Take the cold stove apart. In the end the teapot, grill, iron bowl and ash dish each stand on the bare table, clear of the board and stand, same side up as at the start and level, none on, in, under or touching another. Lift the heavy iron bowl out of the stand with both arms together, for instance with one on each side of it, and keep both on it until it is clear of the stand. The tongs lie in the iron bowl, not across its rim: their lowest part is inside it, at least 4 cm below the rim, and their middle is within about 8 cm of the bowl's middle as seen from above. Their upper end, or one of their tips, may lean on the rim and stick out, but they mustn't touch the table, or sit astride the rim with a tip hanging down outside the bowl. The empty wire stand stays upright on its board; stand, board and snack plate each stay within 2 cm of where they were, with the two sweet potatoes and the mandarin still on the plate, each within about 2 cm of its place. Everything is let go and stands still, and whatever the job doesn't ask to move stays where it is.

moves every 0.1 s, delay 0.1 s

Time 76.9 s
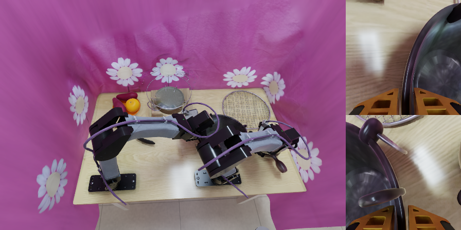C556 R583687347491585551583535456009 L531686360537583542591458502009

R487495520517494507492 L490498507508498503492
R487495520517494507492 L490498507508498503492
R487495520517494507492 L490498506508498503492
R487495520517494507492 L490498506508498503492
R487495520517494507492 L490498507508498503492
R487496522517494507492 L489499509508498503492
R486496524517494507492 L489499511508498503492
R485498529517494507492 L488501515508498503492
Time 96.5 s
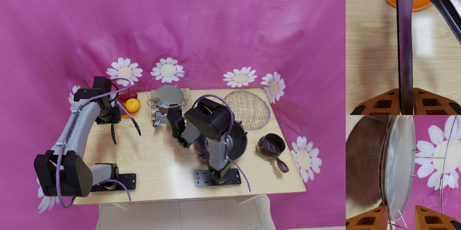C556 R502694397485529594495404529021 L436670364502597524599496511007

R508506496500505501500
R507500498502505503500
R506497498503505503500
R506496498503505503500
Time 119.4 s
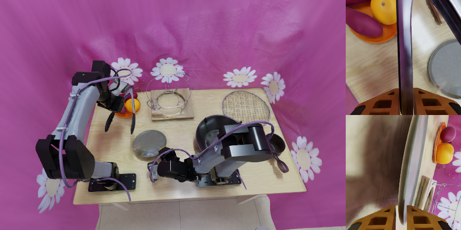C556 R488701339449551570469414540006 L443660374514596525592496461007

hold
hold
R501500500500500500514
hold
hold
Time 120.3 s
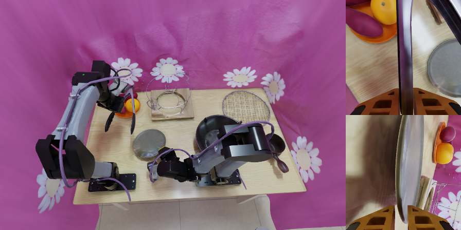C556 R488701339449551570470414541008 L443660374514596525592496461007

hold
hold
R501501500500499499507
R501501500500499499507
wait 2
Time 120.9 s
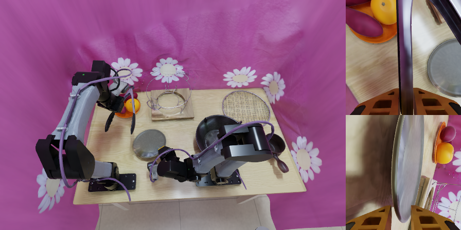C556 R488701339449551570470414541014 L443660374514596525592496461007

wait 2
R501501498
R502501497499499499500
R505503494497499497500
R507504491496500496500
R509500492494502496505
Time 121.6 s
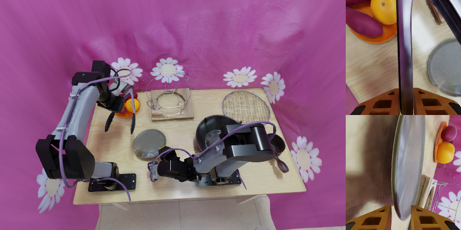C556 R489701339450552569468415541014 L443660374514596525592496461007

R509494493493504497505
R509480502493508499508
R512474508494511497506
R514481509496510495500
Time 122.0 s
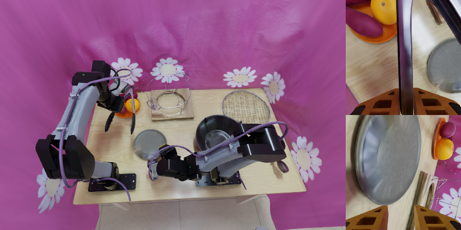C556 R490695338452554569472416547023 L443660374514596525592496461007

R516481513497511494500
R519481516497512494500
R518473520498514496500
R513478514498511497500
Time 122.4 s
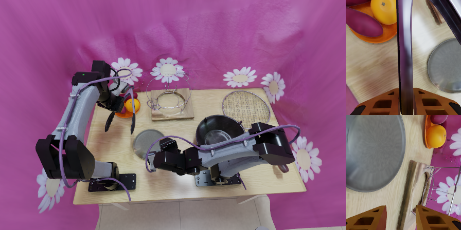C556 R491685343460556572477417552024 L443660374514596525592496461007

R518480515498511497500
R524481519498512496500
R526478521498513497500
R530479521498512498500
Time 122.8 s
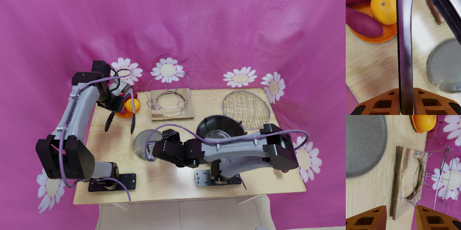C556 R495676349468557576484418555024 L443660374514596525592496461007

R535486520497511497500
R538491520496510496500
R538494519495508495500 L503500500500501500493
R536495518495506495500 L507501500500502500493
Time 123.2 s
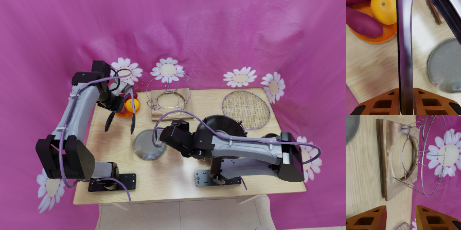C556 R506669357479557579495418557024 L443660374514596525592496461007

R535497516494504495500 L510501500
R534497516494503496500 L517502499501504500493
R532497516494502496500 L525502499501505500493
R530496515494501497500 L528503499501506500493
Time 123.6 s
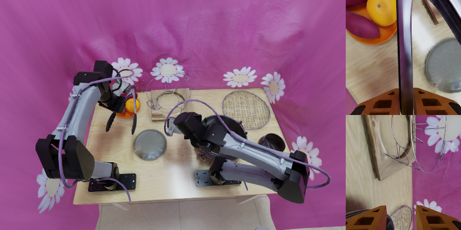C556 R520667364490560580502420560024 L446660374515596524591496458007

R528495515494500497505 L533504500501506500493
R527495516494500498505 L537505501502506500493
R524494517494499498500 L539506502502505500493
R524495515494499499500 L541508503502505500493
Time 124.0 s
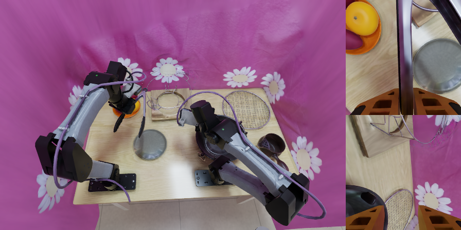C556 R534665370500563578508422562028 L457660372518596523585496448007

R524494514495499500500 L542509503502505500493
R524495513495499501500 L542508504502505500493
R525498510495499501508 L543507504503505500493
R526500508494500501508 L544505505503505500493
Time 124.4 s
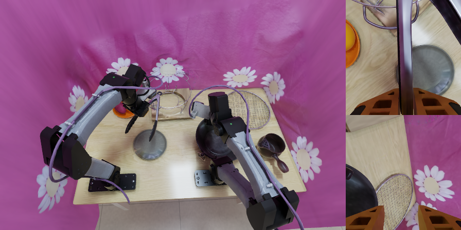C556 R547662374507564576515424563030 L471663371520596520580496440007

R526500506495500501505 L544502507505505499493
R528500503495500501505 L546500508505504498493
R529501502495500502500 L546500508505504498493
R529502501494500502500 L546500508505503498493
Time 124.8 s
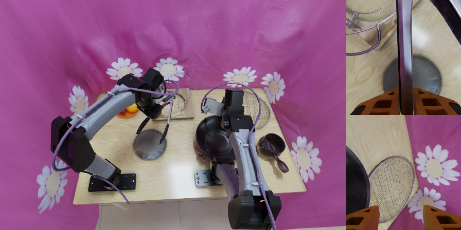C556 R561661375515567573521426564039 L485665369521596518574496432007

R529503501494500503500 L546502507505502498493
R529503500495500503500 L546502507505500498493
R529503500496501503500 L545502507505500498493
R529502501496501503508 L546502507506498497493
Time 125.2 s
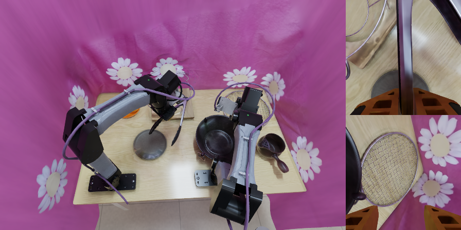C556 R575661373522570568528429564040 L499666369523596518569497428007

R530501502496501503508 L547502507506497497493
R531501503496501503505 L547502507506496497493
R532502502497502503505 L548503508506495497493
R533501503497502503505 L547503507506495497493
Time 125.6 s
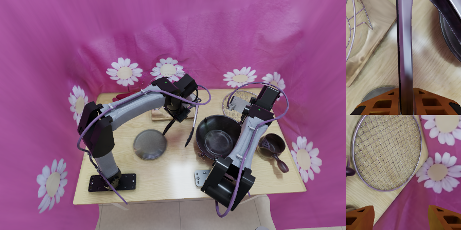C556 R588662371528574561535433565049 L513668369524595520568498427007

R533500504498502502500 L546503507506495497493
R535499505498503502500 L547503506505495497493
R536500505499503502500 L548504506505495497493
R537499506499504502500 L546504506505495497493
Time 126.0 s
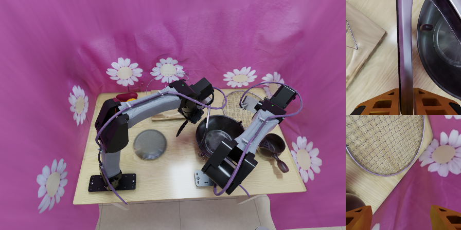C556 R601662369533577555542436564052 L527669369525594523569499428007

R536499507500503502500 L545508505506494498493
R534499508500503501500 L544510505507493498493
R532499508501503501500 L543511505507493498493
R526499508501502501500 L541515506509492497493
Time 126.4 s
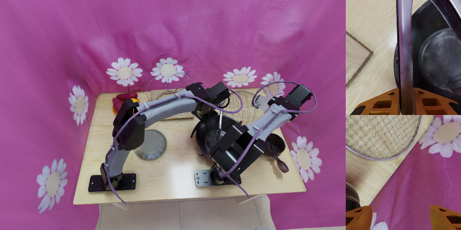C556 R613662368536579550548439562052 L541672369526593526571500429007

R521500508501501501500 L539518509511491496493
R512500508 L527514508510492496493
R506501508 L523516510512492495493
R503501507 L520515511513492494493
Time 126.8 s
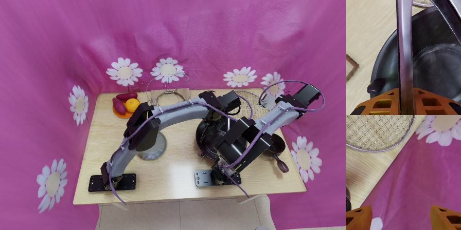C556 R619662368538579548551439561052 L550678369525591532574503433007

R503501507 L517515510512493494493
R503501507 L512522506511494496493
R501501507 L509524505510495497493
R500501505 L507523504509496497493
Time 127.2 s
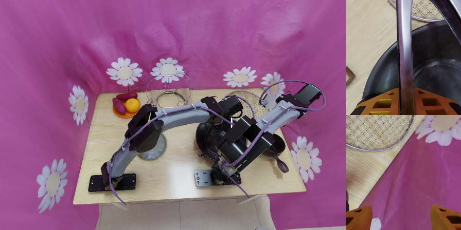C556 R620662368538579548551439561052 L554681371528587541577505436007

R499500504 L507516504508497497493
R499500503 L507512504508497496493
R499500501 L506511503507497497493
L505513502507497497493
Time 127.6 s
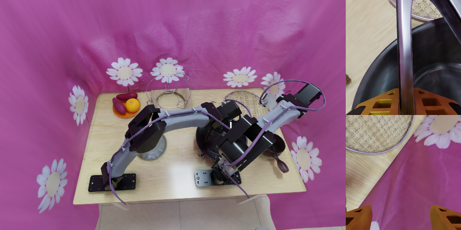C556 R620662369537579549550439561052 L555685372529585545577507437007

L504512501507498497493
L504512501507498498493
L504510500506498498493
L505504501506498497493
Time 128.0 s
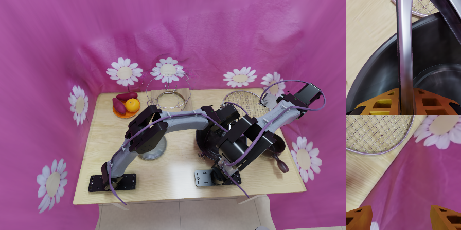C556 R620662369536579550550438561052 L555688372529583547578508438007

L504505500505498498493
L502505500504498499493
L501504500504498499493
L501505499504498499493
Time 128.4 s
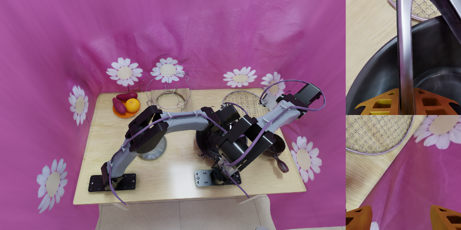C556 R620662369536579550550438561052 L555688372530582548578508438007

L501505499504498499493
L501503499503498499493
hold
L501499502
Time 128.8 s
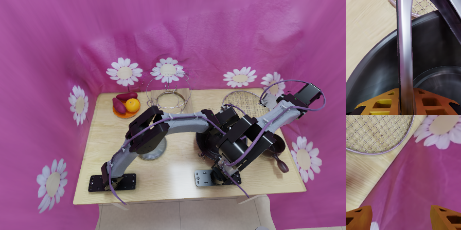C556 R620662369536579550550438561052 L556689372530580551579509439007

hold
hold
hold
hold
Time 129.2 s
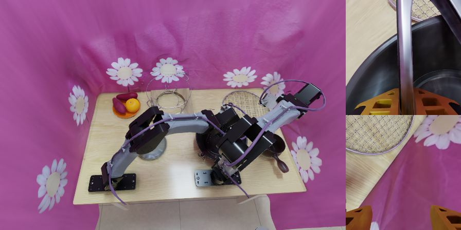C556 R620662369536579550550438561052 L556689372531580552579509440007

hold
L499500499500501501514
L499500499500501501505
hold
L499500499499501501495
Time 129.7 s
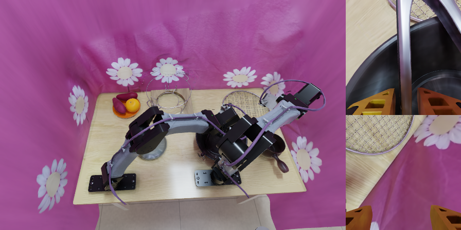C556 R620662369536579550550438561052 L556689372531580552579509440014

hold
hold
hold
L499500499500500501511
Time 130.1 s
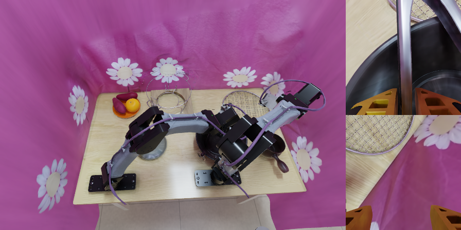C556 R620662369536579550550438561052 L556689372531580552579509440012

L499500499499500501511
L499500499500500501507
hold
hold
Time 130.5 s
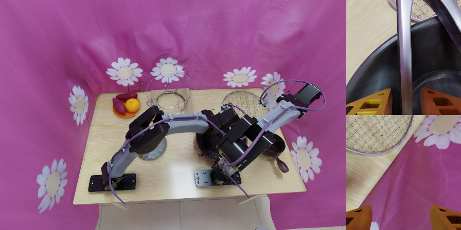C556 R620662369536579550550438561052 L556689372531580552579509440022

hold
L499500499500500500508
L500499499500500500508
L499493497500500500505
L498487494
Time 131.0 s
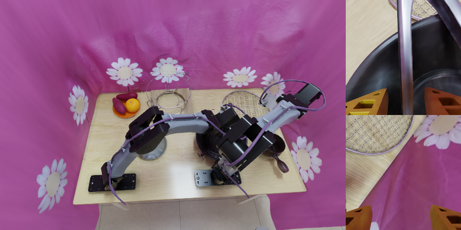C556 R620662369536579550550438561052 L556690372530580552579509440030

L496476489
L495464486
L492450485501500497509
L490440486502499495509
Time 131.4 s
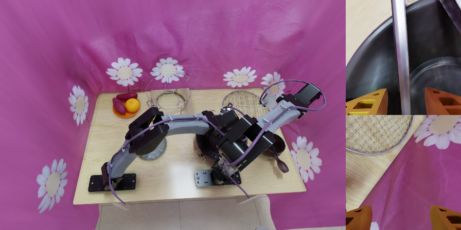C556 R620662369536579550550438561052 L553688368527583549577512438034

L482436489502498494517
L475438490502498495512
L468443491502497496511
L462451492501497497505
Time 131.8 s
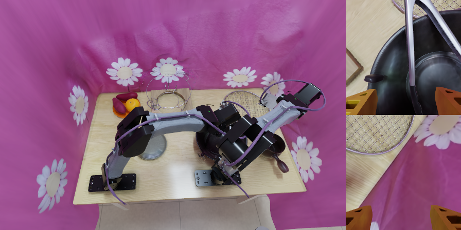C556 R620662369536579550550438561052 L549673365530581551578510438051

L465466494
L470478496
L481490497
L487497499
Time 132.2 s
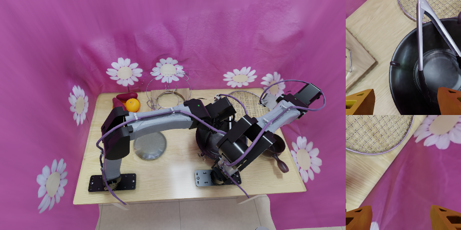C556 R620662369536579550550438561052 L542661362532579551578509438055

L490498501
L492496502
L493495502
L493495502
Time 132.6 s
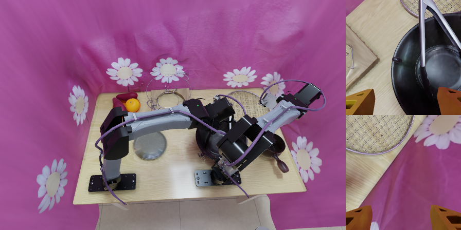C556 R620662369536579550550438561052 L540662362531580551578510438055

L494495502
L495494502
L498496501
hold
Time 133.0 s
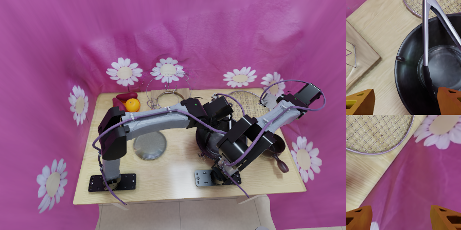C556 R620662369536579550550438561052 L539661363531580551579509439055

hold
hold
hold
hold
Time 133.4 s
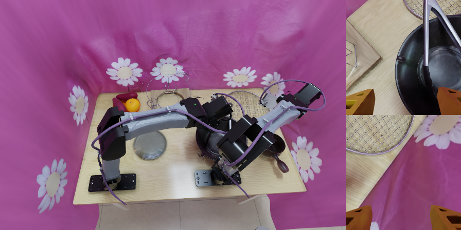C556 R620662369536579550550438561052 L539660363531580551579508439055

hold
hold
hold
hold
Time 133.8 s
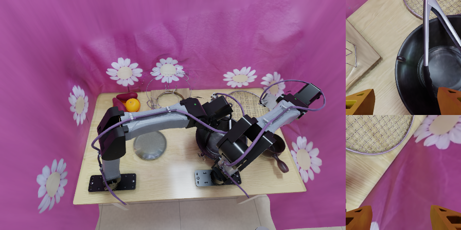C556 R620662369536579550550438561052 L539660363531580551579508439055

hold
hold
hold
hold
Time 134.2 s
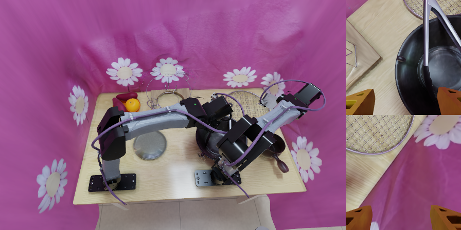C556 R620662369536579550550438561052 L539660363531580551579508439055

hold
hold
hold
hold
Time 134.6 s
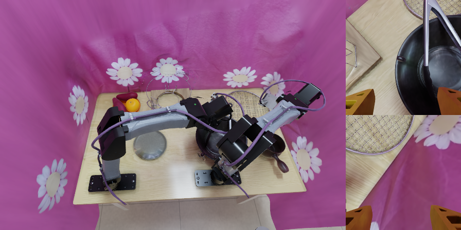C556 R620662369536579550550438561052 L539660363531580551579509439055

done
